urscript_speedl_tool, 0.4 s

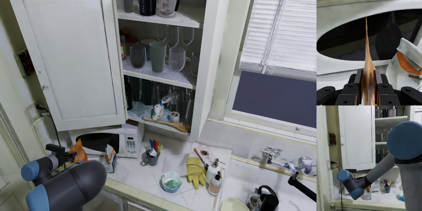R -467 917 827, 26 51 82, 95 0 -30, 12. Camera 1192, 0 58 81, 100 -1 0

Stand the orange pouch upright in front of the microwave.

speedl(in_tool([-0.054, 0.019, 0.254, -0.06, 0.04, 0.02]), a=5)
rq_move(255)
